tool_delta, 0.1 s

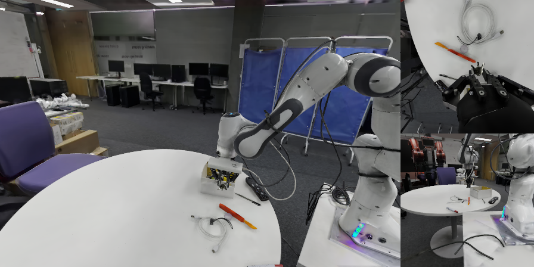R 125 545 738, -1 100 2, -96 -1 29, 29. Camera 681, 1 37 93, 100 -4 0

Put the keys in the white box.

R462523503503500475471
